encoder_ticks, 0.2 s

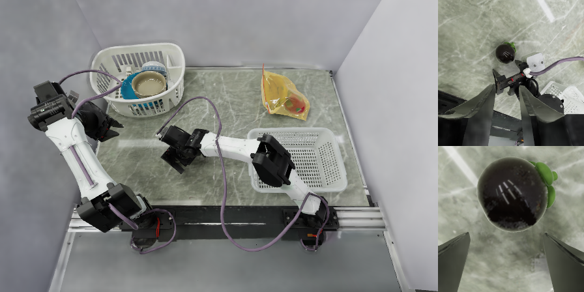R joints 66 134 111 -39 5 9, 227 179 35, 27 38 -88, 83 -56 1, 78. L joints 35 73 89 -82 24 -22, 230 366 278, 53 -13 -84, 64 -58 50, 28. Camera -173 44 923, 47 -1 -88, 0 -100 1
2795,3574,3307,1604,2105,2149,78,2443,2878,3062,1113,2321,1793,28

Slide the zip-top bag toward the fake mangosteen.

2784,3453,3252,1607,2128,2149,78,2443,2878,3062,1113,2320,1792,28
